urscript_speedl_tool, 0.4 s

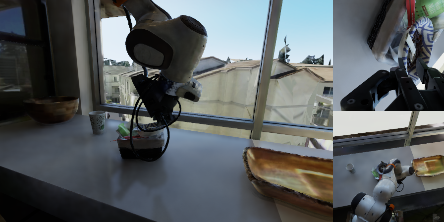R -27 168 573, -24 79 56, -46 -60 65, 24. Camera 333, 1 22 97, 100 -2 0

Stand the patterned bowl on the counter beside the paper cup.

speedl(in_tool([0.000, 0.000, -0.001, 0.00, 0.00, 0.00]), a=5)
rq_move(183)
